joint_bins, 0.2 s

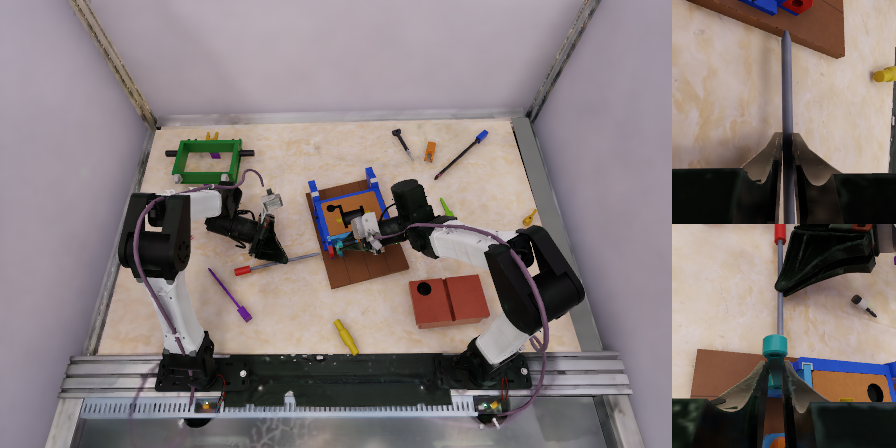R joints 29 93 45 9 -63 -58, 259 -7 114, -12 96 -27, 91 21 35, 10. L joints -5 115 63 -47 65 53, 270 138 32, -14 -89 -42, -72 -20 66, 8. Camera -159 -17 945, 49 3 -87, 0 -100 -3

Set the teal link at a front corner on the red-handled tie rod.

128 128 128 129 127 128 0 128 128 127 128 129 129 0
